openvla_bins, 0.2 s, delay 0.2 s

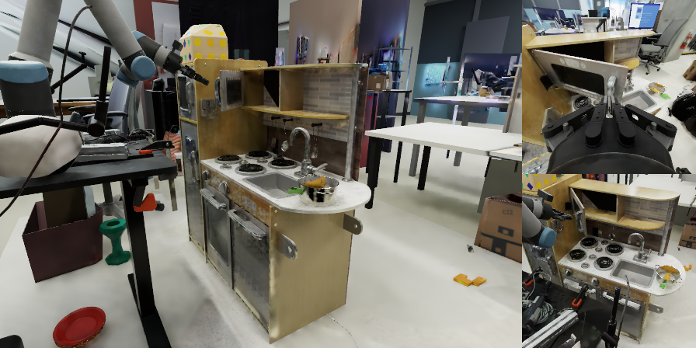R -226 -369 1207, 86 44 26, 14 29 -95, 7. Camera 437, 0 -95 -30

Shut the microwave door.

137 128 127 128 124 127 19
